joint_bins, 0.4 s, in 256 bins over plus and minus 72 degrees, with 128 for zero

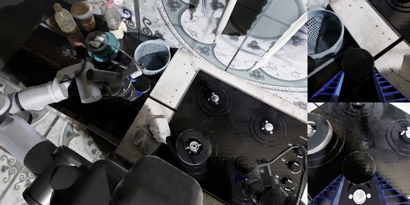R joints 19 -67 -31 -136 -90 69 -109, 307 -282 75, 46 45 -76, 70 -71 0, 62. L joints -12 79 -6 -129 71 57 78, 399 240 61, 53 -36 -77, -56 -83 0, 62. Camera 115 3 959, 27 15 -95, 50 -87 0

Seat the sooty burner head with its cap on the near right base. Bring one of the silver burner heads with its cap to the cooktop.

128 128 128 128 128 128 128 117 82 99 97 131 111 155 111 117
